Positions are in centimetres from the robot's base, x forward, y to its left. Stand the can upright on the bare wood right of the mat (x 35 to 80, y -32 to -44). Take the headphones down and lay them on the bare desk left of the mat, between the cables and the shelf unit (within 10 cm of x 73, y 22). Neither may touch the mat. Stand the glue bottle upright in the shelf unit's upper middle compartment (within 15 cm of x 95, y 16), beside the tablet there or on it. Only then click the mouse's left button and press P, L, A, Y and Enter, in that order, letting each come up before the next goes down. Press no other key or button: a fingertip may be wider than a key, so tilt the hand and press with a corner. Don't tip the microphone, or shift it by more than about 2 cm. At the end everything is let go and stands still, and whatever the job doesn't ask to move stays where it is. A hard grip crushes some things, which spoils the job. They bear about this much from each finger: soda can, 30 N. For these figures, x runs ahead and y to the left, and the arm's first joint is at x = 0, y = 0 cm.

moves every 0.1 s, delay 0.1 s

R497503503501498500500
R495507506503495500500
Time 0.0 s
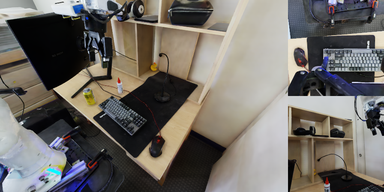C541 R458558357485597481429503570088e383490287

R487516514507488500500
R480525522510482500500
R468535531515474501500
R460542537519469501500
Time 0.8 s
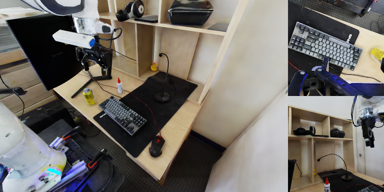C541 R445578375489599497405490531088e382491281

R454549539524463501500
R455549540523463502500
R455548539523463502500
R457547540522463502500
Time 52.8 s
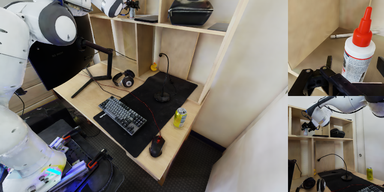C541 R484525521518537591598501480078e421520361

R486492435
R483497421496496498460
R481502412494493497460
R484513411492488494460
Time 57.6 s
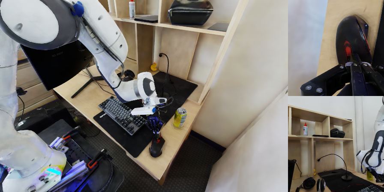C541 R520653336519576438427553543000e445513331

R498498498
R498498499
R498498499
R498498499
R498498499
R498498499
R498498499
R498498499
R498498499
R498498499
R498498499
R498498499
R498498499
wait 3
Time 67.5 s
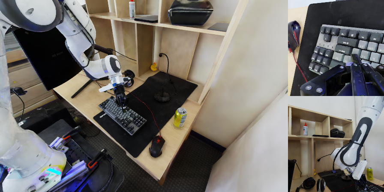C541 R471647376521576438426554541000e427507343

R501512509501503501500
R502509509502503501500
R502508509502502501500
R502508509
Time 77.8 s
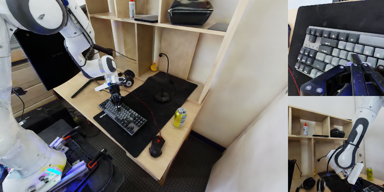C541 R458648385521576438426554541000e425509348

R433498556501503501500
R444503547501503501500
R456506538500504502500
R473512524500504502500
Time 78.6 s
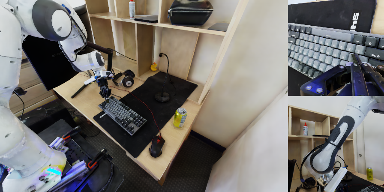C541 R438651403522576439426554541000e421516358

R495500502501503502500
R496499502501503502500
R495498501500503502500
R495499501500503502500
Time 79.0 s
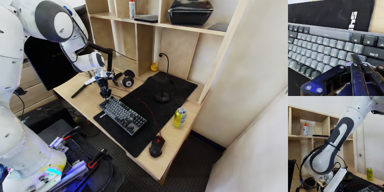C541 R438651404521576439427554542000e421517358

R496499500
R497500500
R498500499
hold
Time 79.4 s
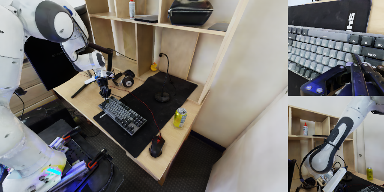C541 R437651404519576438427553543000e421517358

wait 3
R500501500
R500502500
R501503500
R501504501
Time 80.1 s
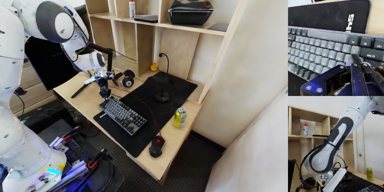C541 R437651404518576438427552543000e422517358

R501505501
R501505501
R502505502
R502505502
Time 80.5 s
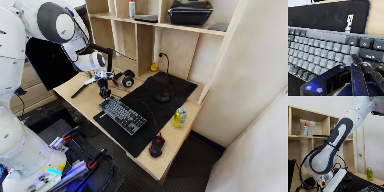C541 R437652403518576438426552543000e422517359

R502506502
R502507502
R502507502
R503507502
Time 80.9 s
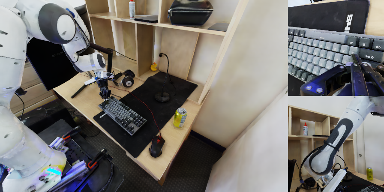C541 R437653403517576437426552543000e422518359

R503508502
R503510502
R503511502
R500500500500500500500
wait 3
R500495500
R500490500
R501485499
R503481499
R514482492
R524484486
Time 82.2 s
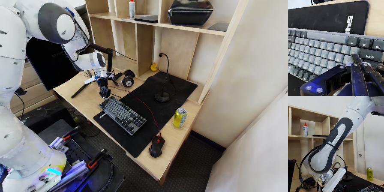C541 R437651404517576437427553544000e422517358

R540488476501498500500
R553491466
R554495465502496499500
R549499469503496498500
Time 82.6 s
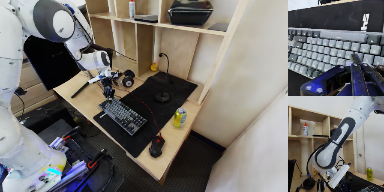C541 R447648398515575436428553545000e425515355

R532505479503495498500
R519509487503494498500
R510507494502494498500
R506504497502494498500
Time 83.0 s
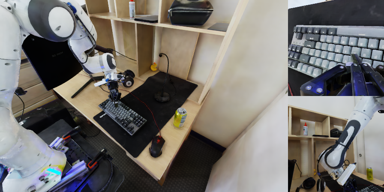C541 R456650392515576436428552545000e428514352

R506502498502495498500
R506501499502495498500
R506501499502495498500
R506501499502495498500
R505500498502496499500
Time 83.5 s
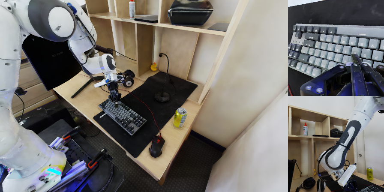C541 R456651392516576437428553545000e428514352

R504498498501497499500
R503496498
R502496499
R500498500
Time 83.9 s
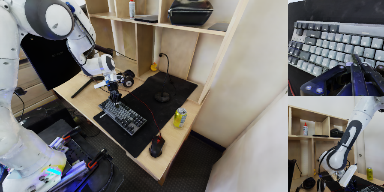C541 R457651391519576438427553543000e427513351

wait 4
R500502500
R500503500
R500504500
R500505501
R500506501
R500507501
R499508501
R499509501
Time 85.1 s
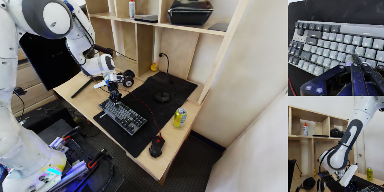C541 R457651391519577439427553543000e426513351

R500509501
R500509502
R500510502
R500510502
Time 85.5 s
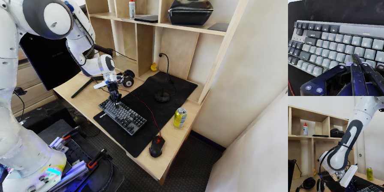C541 R457652391519577439426553543000e426513351

R500511502
R500511502
R500511502
R500500500
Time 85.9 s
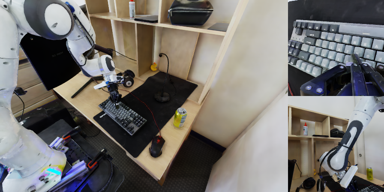C541 R457652391519577439426553542000e426513351

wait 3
R500495500
R500490500
R501486499
R502484497
R507486487
R513488477
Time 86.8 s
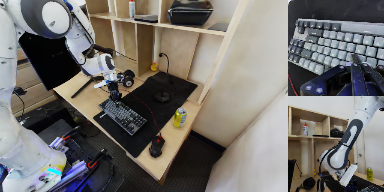C541 R458650392520577440427553543000e426511350

R525491462
R535494451
R541496447
R541497446
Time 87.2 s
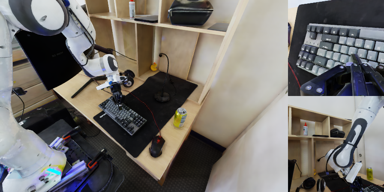C541 R468648380519576438427554543000e427509345

R533499455
R524501465
R512506480
R505510490
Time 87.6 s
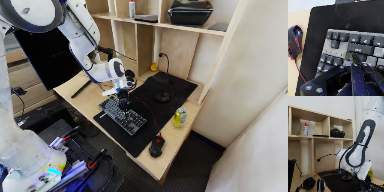C541 R477649367518576438427553543000e429506340

R500508497
R500506500
R500504501
R501504501
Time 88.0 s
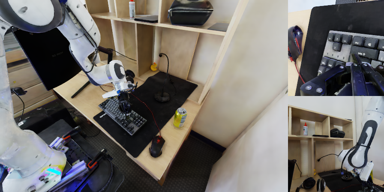C541 R477650366519576438426553542000e430506340

R501503501
R501503501
R500503500
R500503500
R500503500
R500503500
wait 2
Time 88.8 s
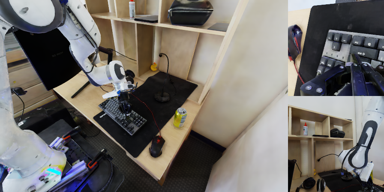C541 R477651366519576438426553542000e430507340

hold
hold
hold
hold
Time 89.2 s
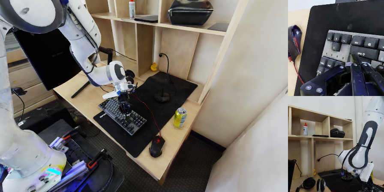C541 R477651366519576438427553543000e430507340

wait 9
R500501500
R500502500
R500503500
R500504500
R500504500
R500504500
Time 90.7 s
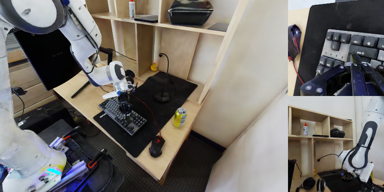C541 R477652366519576438427553543000e431507340

R500505500
R500505500
R500506500
R500506500
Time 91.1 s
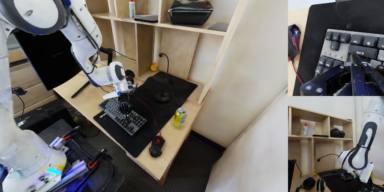C541 R477653366519576438427553543000e431508340

R500500500
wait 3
R500495500
R500490500
R500483500
R499476499
R497456498500500500540
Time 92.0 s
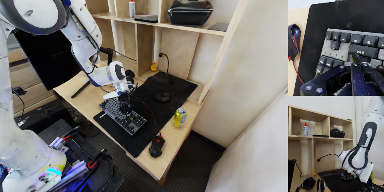C541 R478652367520576439427553543000e430506339

R494438497499500501540
R485416493499500502540
R476401489499500502540
R471402485499499502540
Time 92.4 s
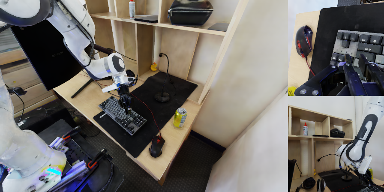C541 R478634369520576438428554543028e422500333

R469409482500499502540
R472432482500499502540
R476452483500499503540
R481474485499500503534
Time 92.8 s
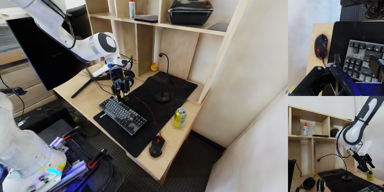C541 R474610367522576439429555543063e409492324

R484488488499500504525
R486496490499500504517
R487498492499500504508
R488497493499500504500
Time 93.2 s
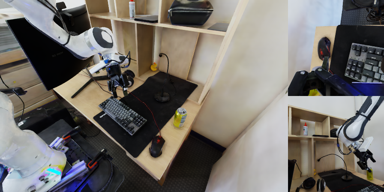C541 R473608366522576439429555543088e406491321

R488497494499500504500
R490496495499500503500
R494496496
R497497497
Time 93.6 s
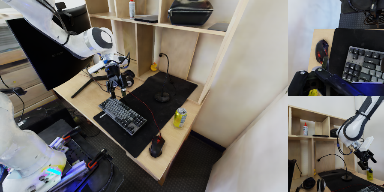C541 R470608365519576438427553543088e405491320

R499498498
hold
hold
hold
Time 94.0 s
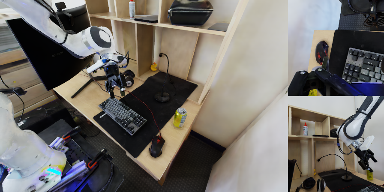C541 R469607364519576438427553542088e404490320

hold
hold
hold
hold
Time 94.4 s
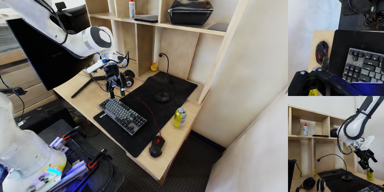C541 R469607364519576438427553542088e404490320

hold
hold
hold
hold
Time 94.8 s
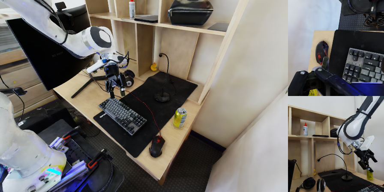C541 R469607364519576438427553542088e404490320

hold
hold
hold
hold
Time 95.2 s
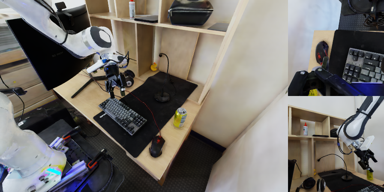C541 R469607364519576438427553542088e404490320

done
